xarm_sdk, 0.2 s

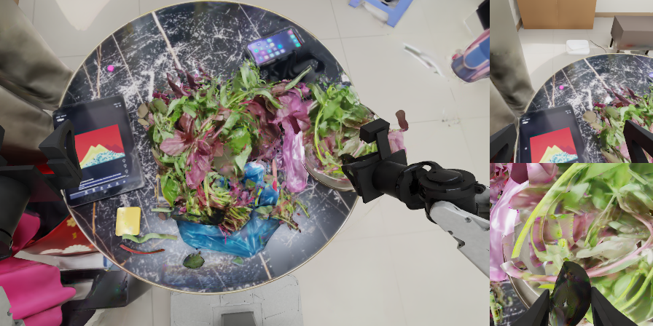R 461 -247 104, 47 18 -87, 35 -94 -1, 35. L 490 275 291, 93 -3 -38, -2 -100 1, 89. Camera 332 29 651, 26 -9 -96, -8 -99 7
right.set_servo_cartesian([460.5, -247.3, 103.9, -179.4, -30.0, 20.4])
right.set_gripper_position(329)
left.set_servo_cartesian([490.3, 274.8, 291.0, 178.4, -67.9, 0.1])
left.set_gripper_position(839)

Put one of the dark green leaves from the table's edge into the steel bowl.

right.set_servo_cartesian([477.4, -263.9, 97.1, -180.1, -29.6, 21.2])
right.set_gripper_position(296)
left.set_servo_cartesian([490.2, 274.7, 290.9, 178.4, -67.9, 0.0])
left.set_gripper_position(845)
